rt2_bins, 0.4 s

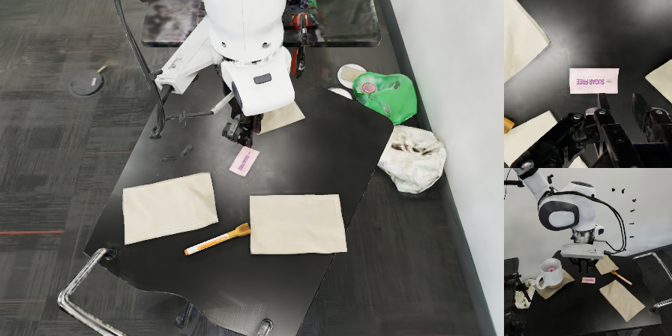R 514 -31 70, 0 0 -100, -89 46 0, 29. Camera 831 -27 557, -46 0 -89, 1 100 -1

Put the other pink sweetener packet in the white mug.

0 125 128 104 128 128 128 170
